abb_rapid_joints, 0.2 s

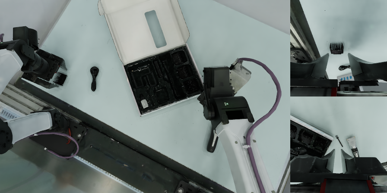R joints 31 100 79 -48 24 40, 342 -152 111, 48 -18 -86, -23 -97 7, 22. L joints 35 78 42 -50 -7 -60, 165 409 33, -1 12 -99, 100 8 0, 71. Camera 148 3 757, 14 8 -99, 46 -89 0
T_ROB_R: MoveAbsJ [30.8,99.9,78.6,-48.4,24.0,39.5], vmax, fine, tool0;
T_ROB_R: g_MoveTo 21.5;
T_ROB_L: MoveAbsJ [34.9,77.8,41.9,-50.4,-7.2,-59.7], vmax, fine, tool0;
T_ROB_L: g_MoveTo 70.7;

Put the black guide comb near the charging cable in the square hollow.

T_ROB_R: MoveAbsJ [28.4,95.2,70.0,-35.5,16.7,24.5], vmax, fine, tool0;
T_ROB_R: g_MoveTo 22.0;
T_ROB_L: MoveAbsJ [35.6,79.3,40.0,-46.4,-9.2,-60.3], vmax, fine, tool0;
T_ROB_L: g_MoveTo 71.4;
